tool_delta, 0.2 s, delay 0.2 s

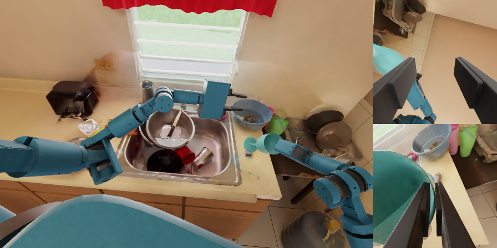R 394 555 435, -6 62 78, 90 37 -23, 6. L 220 414 539, 98 17 11, 13 -95 27, 45. Base. Head 22 45. Camera 765, 2 70 71, 100 -3 0

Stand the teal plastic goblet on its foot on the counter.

R479504505466458502494 L500500500500500500501 B500500500 E499500
